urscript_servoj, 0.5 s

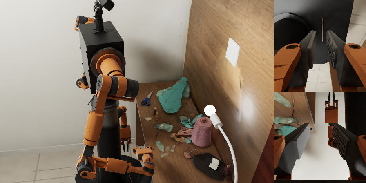R joints 69 -74 -76 -87 81 85 71, 152 -202 149, 15 85 -50, -98 17 0, 38. L joints -68 -102 129 -66 15 50 -129, 135 89 -156, -2 -23 -97, 100 -6 -1, 17. Torso joints 120. Base. Camera -232 -1332 1359, 25 79 -56, 95 -30 0
servoj([1.2056, -1.2921, -1.3287, -1.5218, 1.4149, 1.4784, 1.2348]) # right
rq_move(121) # right
servoj([-1.1816, -1.7764, 2.2577, -1.1582, 0.2577, 0.8685, -2.2543]) # left
rq_move(197) # left
set_torso([0.120])
set_base([0.000, 0.000, 0.0000])

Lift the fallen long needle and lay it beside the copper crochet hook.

rq_move(113) # right
servoj([-1.2745, -1.8327, 2.3096, -0.8857, 0.3034, 0.7144, -2.3864]) # left
rq_move(198) # left
set_base([0.000, 0.000, 0.0003])
